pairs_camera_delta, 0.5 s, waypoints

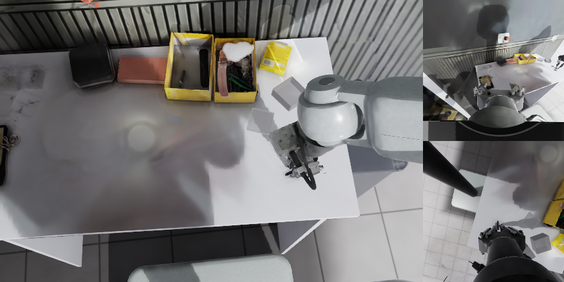R 173 61 929, 0 36 93, -41 -85 33, 14. L -459 128 718, 25 -51 82, 96 26 -13, 89. Camera 915, 0 -37 -93

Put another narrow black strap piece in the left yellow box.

R: position x=-5 y=+5 z=+5 rotation rx=+0.0 ry=+0.1 rz=+0.0 grip=-1
